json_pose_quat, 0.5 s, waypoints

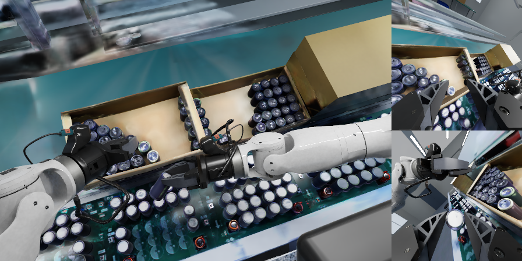R 284 142 243, 13 99 -10, 68 -16 -71, 35. L 388 208 292, 53 -59 -60, -41 -81 43, 48. Camera 98 129 834, 44 -14 -89, -31 -95 0
{"right": {"position": [0.284, 0.142, 0.243], "rotation": [0.604, -0.703, -0.233, -0.294], "gripper": 0.035}, "left": {"position": [0.388, 0.208, 0.292], "rotation": [0.288, 0.888, -0.120, 0.339], "gripper": 0.048}}

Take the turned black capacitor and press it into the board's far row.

{"right": {"position": [0.256, 0.142, 0.199], "rotation": [0.444, -0.703, -0.470, -0.296], "gripper": 0.000}, "left": {"position": [0.399, 0.198, 0.249], "rotation": [0.164, 0.930, -0.067, 0.323], "gripper": 0.047}}
